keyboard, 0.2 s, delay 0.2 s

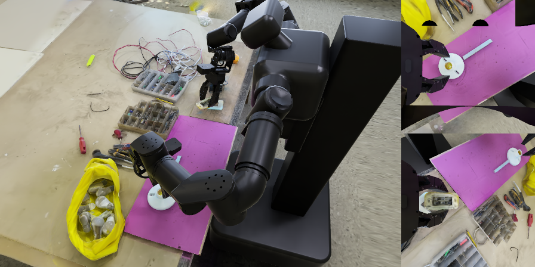R 31 914 1000, -27 94 -20, -58 1 82, 58. L -148 914 513, 0 100 0, 64 0 -77, 62. Camera 995, 0 75 66, 100 0 0

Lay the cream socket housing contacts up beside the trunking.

R> a6 s14 q3 x41 L> a1 r5 s1
